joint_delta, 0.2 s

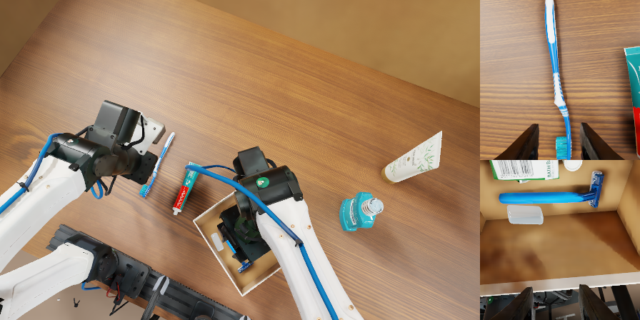R joints 44 103 80 -78 -24 73, 155 -1 128, -42 18 -89, -51 -86 7, 32. L joints 3 70 41 -45 0 6, 240 261 83, 28 1 -96, -3 -100 -1, 30. Camera 146 -21 778, 26 12 -96, 42 -91 0

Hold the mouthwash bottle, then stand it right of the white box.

R463337480476597317510 L492477529465502554501
